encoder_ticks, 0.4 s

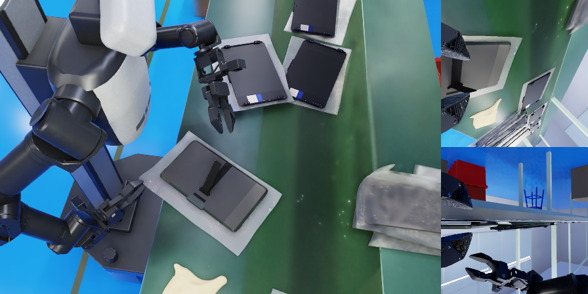R joints 47 -22 10 -82 118 -19 -69, 42 -94 3, 56 83 0, 0 0 100, 35. L joints 17 23 11 -136 56 73 -20, 317 70 161, 36 -82 -45, -52 -58 63, 49. Camera 404 -660 1242, -7 52 -85, 99 14 0
2577,1795,2161,1119,3391,1835,1267,35,2246,2311,2168,500,2686,2874,1816,49

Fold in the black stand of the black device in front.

2574,1798,2164,1113,3390,1832,1275,34,2246,2311,2168,500,2686,2874,1816,48
